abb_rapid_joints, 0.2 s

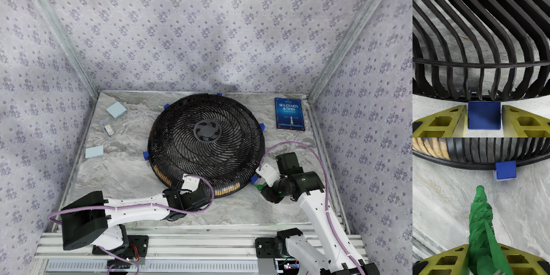R joints 11 58 50 -67 -8 -29, 182 -242 129, 21 19 -96, 67 -74 0, 18. L joints -69 86 45 -30 -23 -51, 176 54 45, 47 -12 -88, -22 -98 2, 27. Camera -92 4 968, 51 -1 -86, 2 -100 2
T_ROB_R: MoveAbsJ [11.1,58.3,49.7,-67.0,-8.4,-29.5], vmax, fine, tool0;
T_ROB_R: g_MoveTo 18.4;
T_ROB_L: MoveAbsJ [-68.8,86.2,45.3,-30.3,-22.7,-51.0], vmax, fine, tool0;
T_ROB_L: g_MoveTo 26.7;

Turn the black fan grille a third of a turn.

T_ROB_R: g_MoveTo 0.0;
T_ROB_L: MoveAbsJ [-73.0,95.8,56.1,-39.4,-30.0,-75.6], vmax, fine, tool0;
T_ROB_L: g_MoveTo 0.0;
